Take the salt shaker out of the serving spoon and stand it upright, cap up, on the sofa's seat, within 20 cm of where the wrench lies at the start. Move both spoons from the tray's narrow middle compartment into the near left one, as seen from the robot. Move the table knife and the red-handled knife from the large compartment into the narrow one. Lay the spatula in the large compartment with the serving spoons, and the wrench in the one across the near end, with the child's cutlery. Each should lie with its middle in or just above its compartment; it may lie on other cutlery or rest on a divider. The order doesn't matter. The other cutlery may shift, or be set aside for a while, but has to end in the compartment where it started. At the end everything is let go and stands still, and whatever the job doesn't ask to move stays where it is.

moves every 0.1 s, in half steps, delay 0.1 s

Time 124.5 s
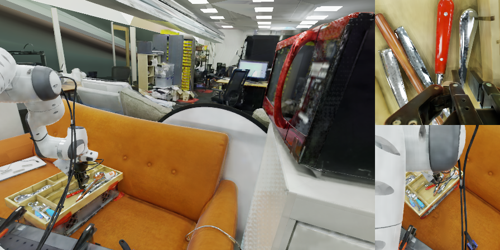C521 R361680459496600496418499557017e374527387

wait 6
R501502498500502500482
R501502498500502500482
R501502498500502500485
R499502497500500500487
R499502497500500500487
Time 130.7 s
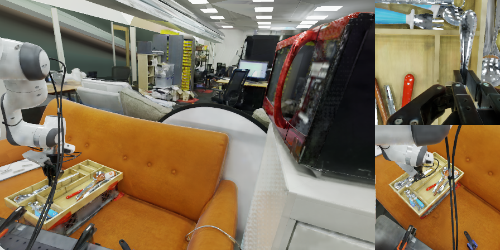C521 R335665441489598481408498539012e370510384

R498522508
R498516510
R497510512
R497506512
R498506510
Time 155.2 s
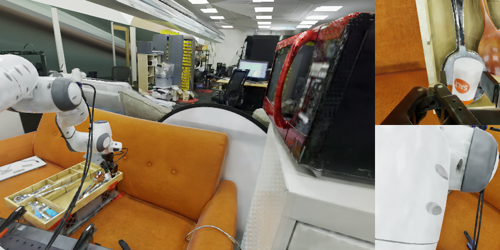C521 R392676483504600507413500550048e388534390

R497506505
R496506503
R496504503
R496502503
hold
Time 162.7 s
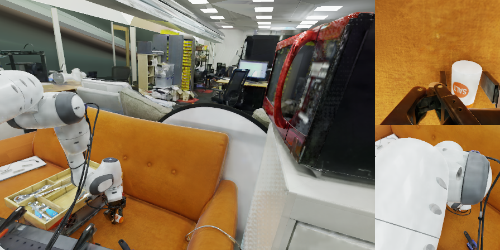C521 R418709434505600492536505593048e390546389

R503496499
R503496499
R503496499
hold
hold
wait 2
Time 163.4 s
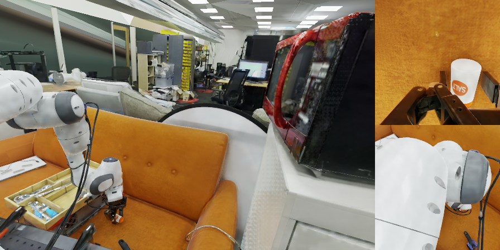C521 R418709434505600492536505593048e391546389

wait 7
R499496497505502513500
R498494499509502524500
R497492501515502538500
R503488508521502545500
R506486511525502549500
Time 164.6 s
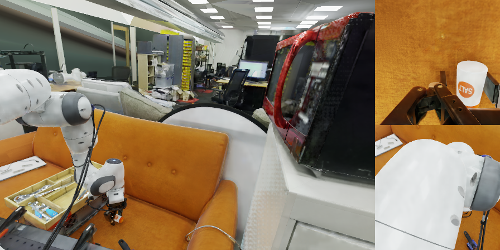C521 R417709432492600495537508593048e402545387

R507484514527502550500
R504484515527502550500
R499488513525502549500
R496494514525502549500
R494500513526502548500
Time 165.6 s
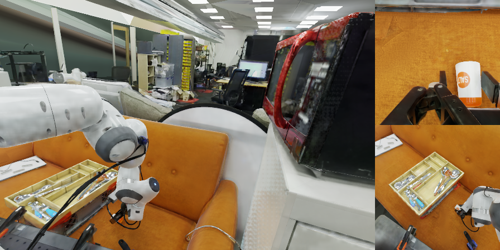C521 R415703431434573516534510594048e445551368

R512530526524510533500
R511530529519510520500
R511528529515510511500
R509522528512510503500
R512518526511508501500
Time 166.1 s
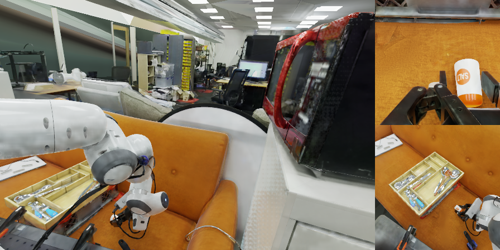C521 R415705432424561521533509594048e447561363

R514514522509508500500
R515514520509508500500
R511514514506506501500
R507512508504504500500
R505506504
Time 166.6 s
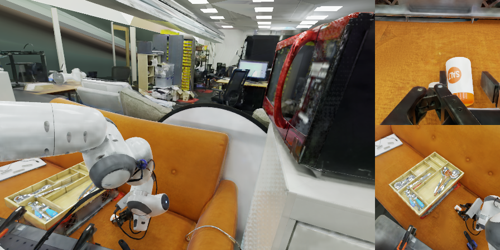C521 R416707434425561525536506593048e446563362

hold
hold
R500496500
R499496497
R499496497
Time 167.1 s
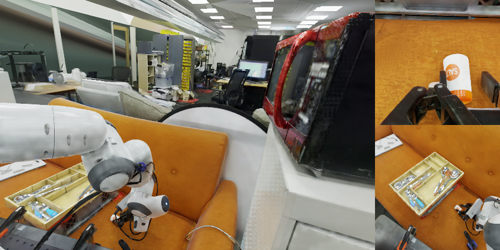C521 R417708435425560526537505593048e445565362

R499498497
R499498497
R499498497
R499498497
R499498497
R499498497500500500460
R499498497500500500460
R499498497500500500460
R499498497500500500464
R499498497500500500469
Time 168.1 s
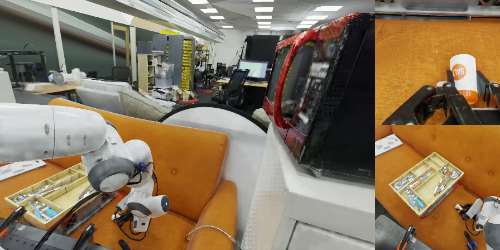C521 R416708435425560526537505593031e446565361

R499498497500500500469
R499498497500500500469
hold
hold
hold
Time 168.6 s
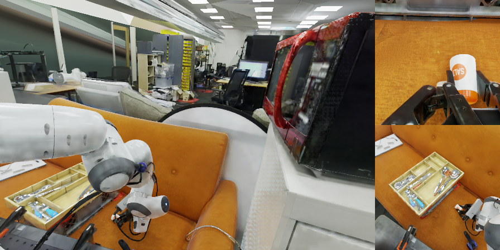C521 R416707434424560526537506593031e446564361

hold
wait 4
R504482502
R506464501497500496490
R513456500494500484490
R520454496489498473490
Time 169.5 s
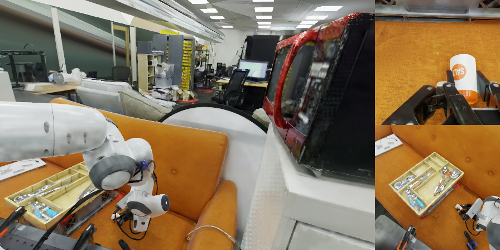C521 R417705435426562526537505593031e446560363

R522454491483496461490e487380556
R520454485479496455490e469374567
R524460478475494451490
R529462476473494450490
R533468476471494449490
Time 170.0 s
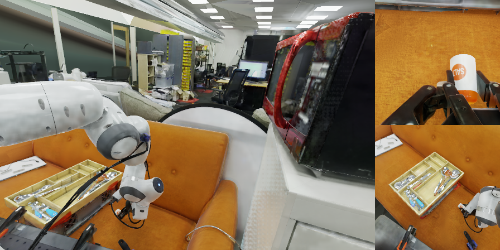C521 R422699435445581520537503593031e443544371

R534474479472496447490
R533482482474498448490
R528486487475498449490
R526490492476500447490
R526492497478500448490
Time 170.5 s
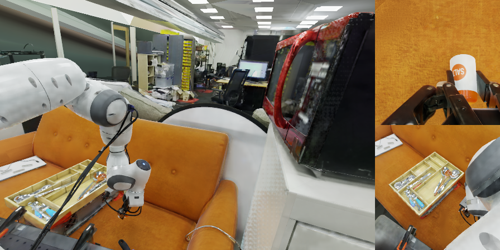C521 R429697430473596505536505593031e426533382

R524494500478498448490
R523494502480498449490
R524496505481498447490
R523500507483498448490
R523508507481496447490
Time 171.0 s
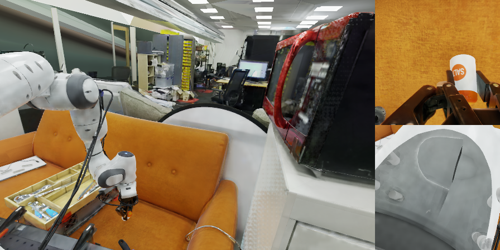C521 R435695428505600492537506593031e399533389

R522516506480494449490
R523520507479492446490
R523522513481492447490
R521526516481492447490
R519528520481490447490
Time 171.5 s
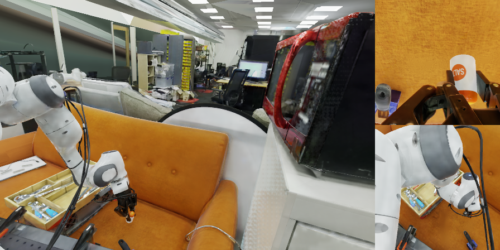C521 R441694424535591479539506592031e373542386

R514530522482490449490
R509532522484490455490e466598460
R505542522488490468490e498578475
R501548522493492481490
R501546522498494490490
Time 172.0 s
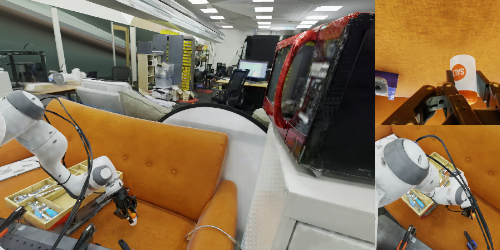C521 R444696423556578472538506592031e363555381

R496542522498496495490
R491540524497496496490e536528504
R484538524497494496490e538522504
R481536522
R475536519
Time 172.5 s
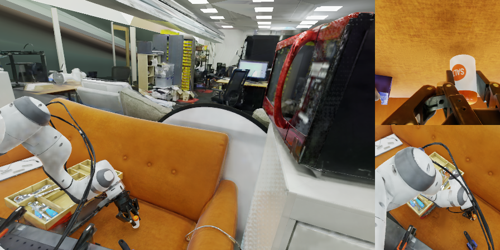C521 R447700424558577472538505593031e367559381

R474538519
R472534518e523516502
R472530518e520516500
R474526517
R475522519
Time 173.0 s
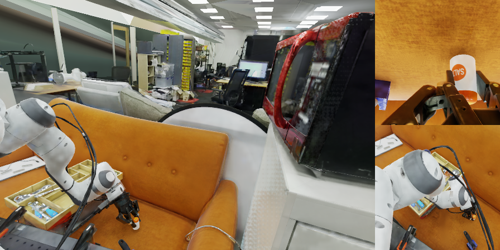C521 R447702424558577472537505593031e370559381

R474520519
R472520518
R475518515
R485512513
R494508508
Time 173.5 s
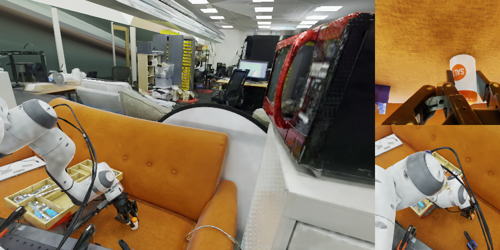C521 R444704425558576472537506593031e371560382

R495508506
R497508505
R497508505
R497508505
R497508505
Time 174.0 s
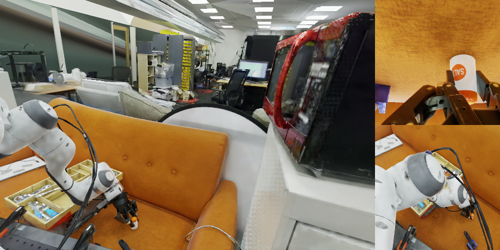C521 R444704425558576472537507593031e371560381

R497508505
R497508505
R497508505
R497508505
R497508505
R497508505
R497508505504500502537
R497508505504500502537
R497508505504500502537
R499504502502498501529
R503498499502500501521
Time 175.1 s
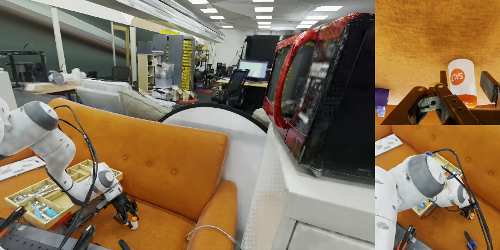C521 R443706426558577473536506593055e372561381

R504494497502500501513
R504494497
R502492496
R501492494
R500492496
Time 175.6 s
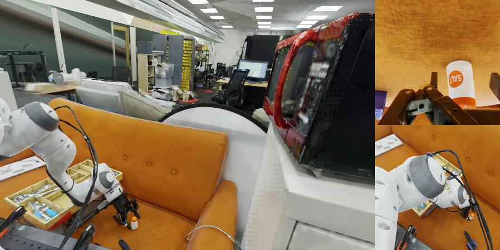C521 R444706426558577474536505593068e372561381

R499492497
R496492498
R496492498
R496492498
R496496498
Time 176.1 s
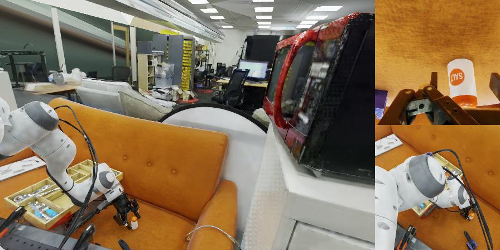C521 R444705426558577473537505593068e372561381

hold
hold
hold
hold
hold
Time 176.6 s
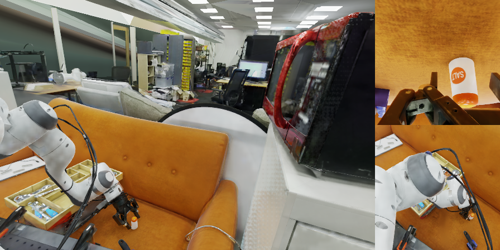C521 R444705426558577473537505593068e371559382

hold
R501472503503504508500
R502442505507510519500
R505412494511518529500
R503390479513526539500
R504404449514528542500
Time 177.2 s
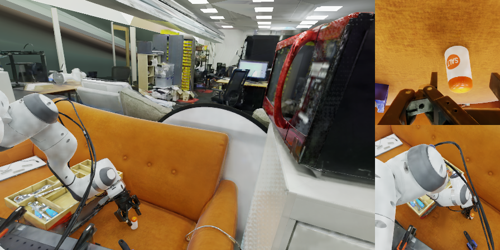C521 R446697427550583475541503591068e374550385

R503422424514528542500
R499444413511524538500
R499460404510522536500e617384511
R499468402511522534500
R503470404513522533500
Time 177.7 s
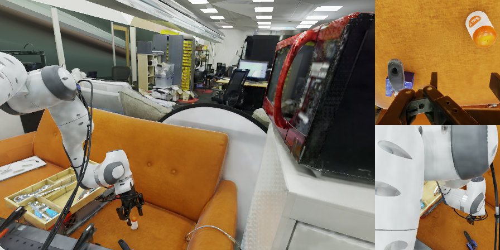C521 R448688412527593475553508585068e391529389

R508468407513522533500
R514466409513522533500
R514466414513522533500
R509470443511516523500
R509476449511516523500
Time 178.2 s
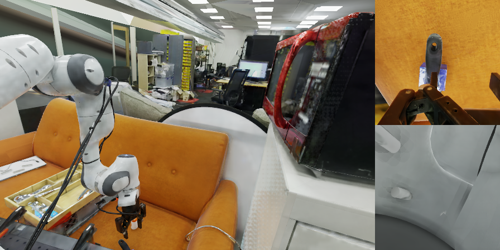C521 R451685394506598480561513578068e416517385

R505480456510514520500
R503486455510514520500
R509488458509514519500
R510492469507510514500
R509500480505508509500
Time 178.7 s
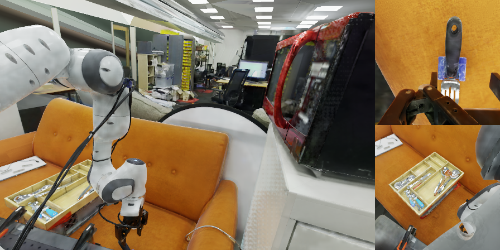C521 R452683385493599484565516574068e432513377

R508506488504504506500
R503512493
R504516491
R507520490503504504500
R509524486
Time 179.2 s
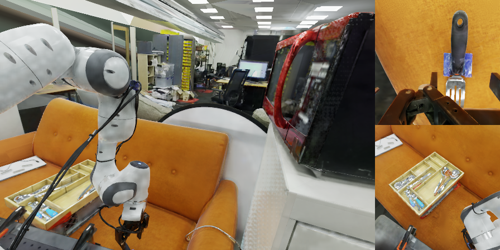C521 R452683383490598486566517574068e438512374

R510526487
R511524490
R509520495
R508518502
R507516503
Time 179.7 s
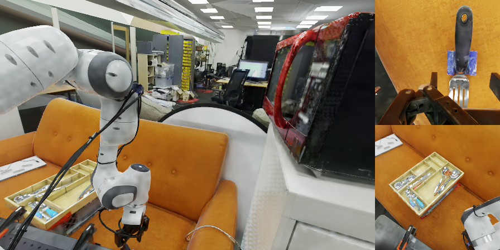C521 R452684381489598486566517573068e440513372

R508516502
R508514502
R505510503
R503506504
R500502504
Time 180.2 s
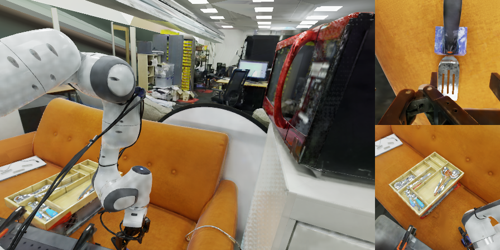C521 R453686381489599487566517573068e442515372

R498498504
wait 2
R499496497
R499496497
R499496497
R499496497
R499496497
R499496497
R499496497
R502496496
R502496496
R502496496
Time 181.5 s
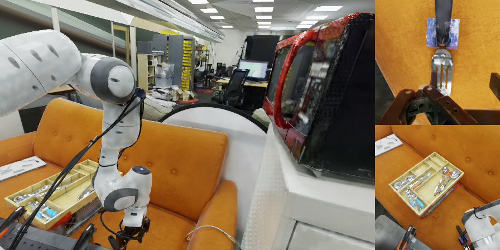C521 R453687382489599487567517573068e442515372

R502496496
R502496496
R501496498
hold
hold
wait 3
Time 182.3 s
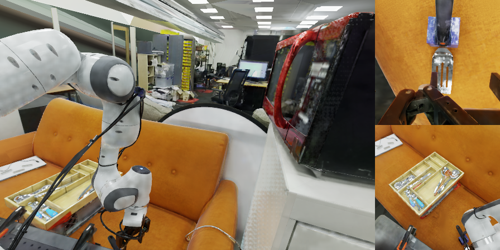C521 R453686382489599487567517573068e441515372

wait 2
R476508504499500502509
R454516509496502503509
R429526515496502505507
R411536520496504505500
R425536518497504505500
R442550515
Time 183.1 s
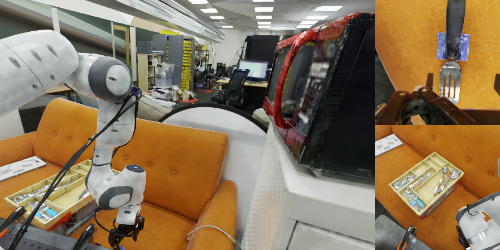C521 R442688383488598484566520572077e437517375

R464560512
R479558512
R490562513
R494560513
R496552514
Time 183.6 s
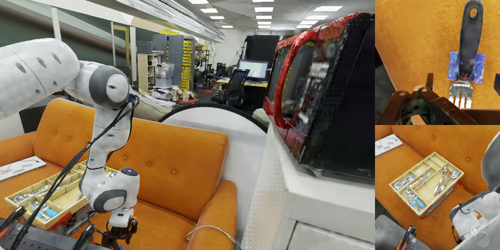C521 R438693383486598483566522572077e435522378

R496550514
R496546514
R496544514
R495542511
R495542511
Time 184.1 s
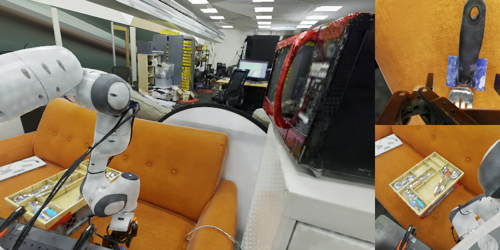C521 R438698383486598483566522572077e435526378

R493542510
R493542510
R495536511
R495532511
R494526513
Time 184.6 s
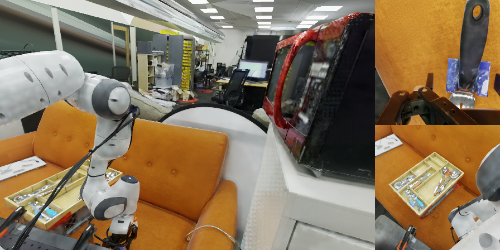C521 R438701383486598483566522572077e435529378

R494524513
R494522513
R495522511
R496520509
R497516505
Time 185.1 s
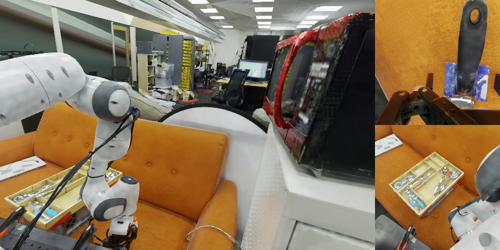C521 R437702384486598484567521571077e435531378

R501510503
hold
hold
R502494501
R500494500
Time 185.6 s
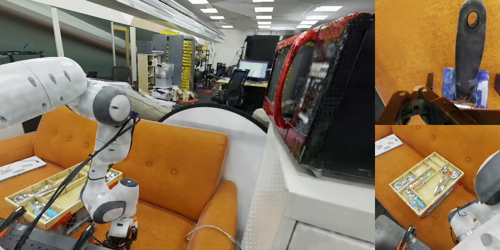C521 R437704384486598485568520570077e435533378

R498494499
R498494499
R498494499
R499494497
R499494497
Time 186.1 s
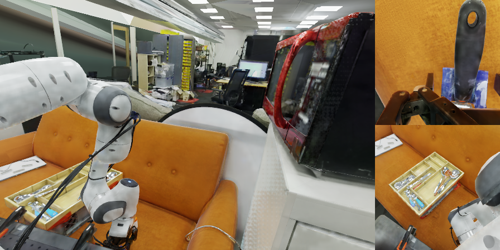C521 R437704385486598485567520571077e436533378

R499494497
R499494497498500499460
R499494497498500499460
R499494497498500499460
R499496497498500499460
R499498497498500499460
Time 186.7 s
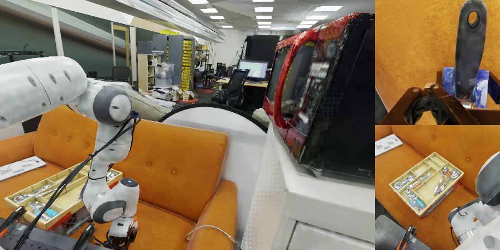C521 R437704384486598485567520571053e436532378

R499500497498500499460
R499500497498500499460
R501500498498500499460
hold
R504500500
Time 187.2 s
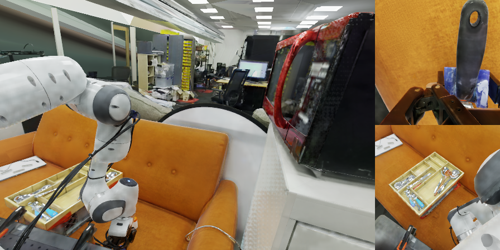C521 R436704384486598485567521571053e435532378

R505500498
hold
hold
hold
hold
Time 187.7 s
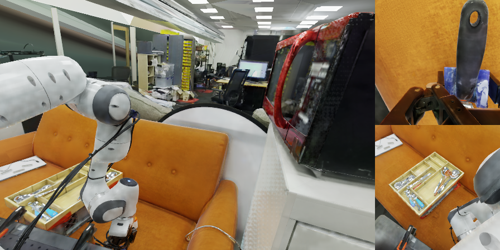C521 R437703384487598484567521571053e435532378

hold
R501478503
R501456503
R502418505
R499386506
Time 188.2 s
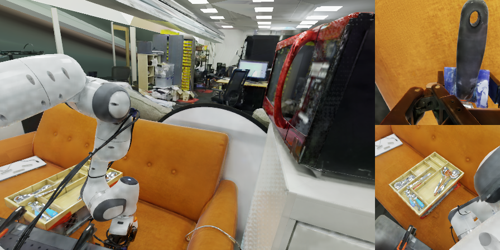C521 R438700385487598485568520571053e434527378

R491374515499494502490
R483372523499488502490
R475388530498472499490
R469408534498460499490
R465428541496448498490
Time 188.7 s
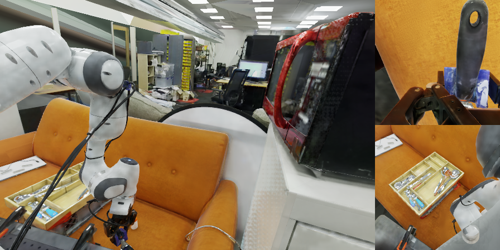C521 R435681392488598483562521576053e428511379

R463440547496442498490
R466448553499440497490
R468452558499438497490
R470454559498438499490
R471454562498438499490
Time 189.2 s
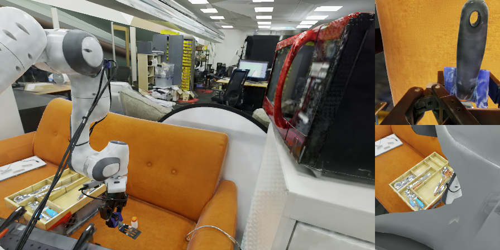C521 R427671402496598479534522592053e413501381

R473456567498438499490
R474458570500438500490
R472462569500438500490
R469466570498438499490
R466472568498438499490
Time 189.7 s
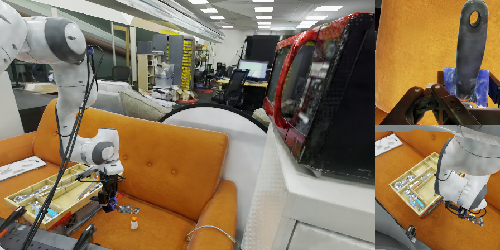C521 R419663414504597477501523597053e401496381

R463476569499438497490
R460480567499438497490
R458484566498436499490
R456488565498436499490
R456490565498436499490
